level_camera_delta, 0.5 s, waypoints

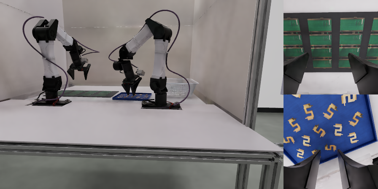R -65 185 1049, 25 91 33, 81 -1 -59, 38. L -462 107 1265, 5 86 52, 99 0 -10, 94. Camera 226, 0 18 98, 100 0 0

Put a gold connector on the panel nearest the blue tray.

R503518497499500500499 L500500500500500500501
